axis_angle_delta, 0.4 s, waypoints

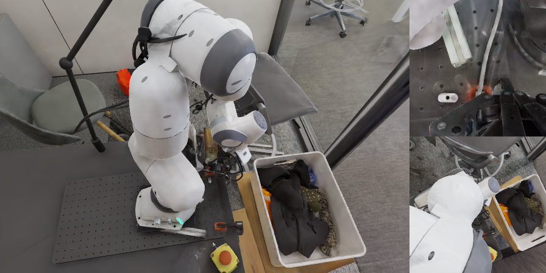R 127 172 137, -50 4 -87, 5 100 2, 0. Camera 76 -287 1028, 5 56 -83, 100 -9 0

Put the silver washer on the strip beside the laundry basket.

position: -1.1 -0.5 -0.8; rotation: -0.91 -0.41 -0.06 0.3; gripper: 0.1
